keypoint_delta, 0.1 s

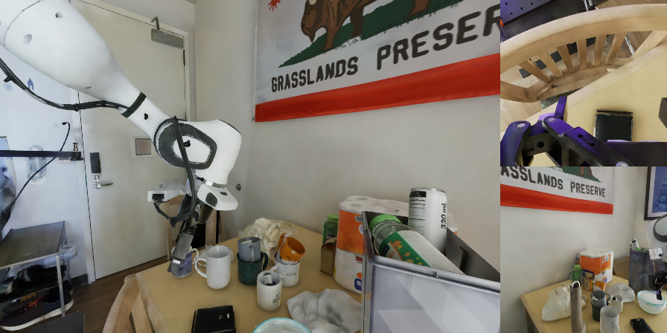R -176 284 454, -38 92 -7, -17 0 99, 87. Camera 517, 0 12 99, 100 -1 0

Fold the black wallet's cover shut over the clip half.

R496497497503501497502500506
